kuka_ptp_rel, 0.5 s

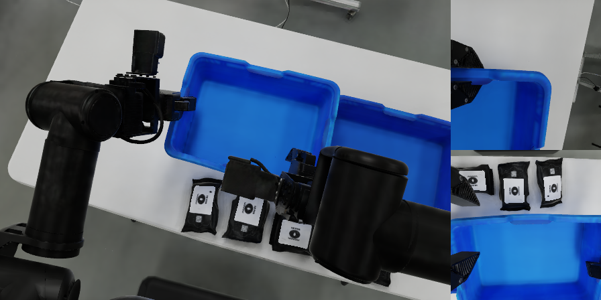R joints -60 -36 82 -132 -38 89 2, 360 -61 252, 34 13 -93, 94 -2 34, 61. L joints -14 4 3 -99 31 78 13, 494 175 158, 47 -20 -86, 2 -97 23, 14. Camera 152 -1 1013, 29 8 -95, 25 -97 0

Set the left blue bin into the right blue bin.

R: GRIP(60.2)
L: PTP_REL {A1 -2.13, A2 -1.42, A3 -4.74, A4 4.22, A5 7.75, A6 -4.16, A7 9.73}
L: GRIP(0.0)
